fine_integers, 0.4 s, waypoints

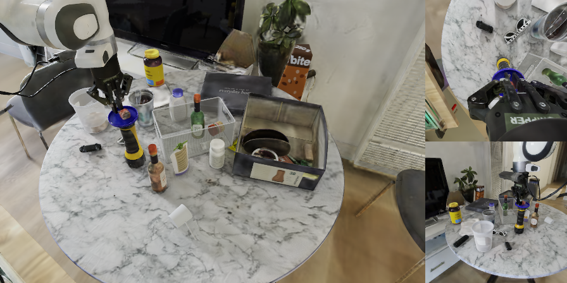R 505 147 223, -1 -5 -100, 99 -14 0, 15. Camera 133 -467 742, 58 41 -70, 60 -80 2
50518,14688,22279,23499,20375,-619,1509

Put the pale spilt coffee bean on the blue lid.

50483,14866,27247,23494,20371,-599,4410
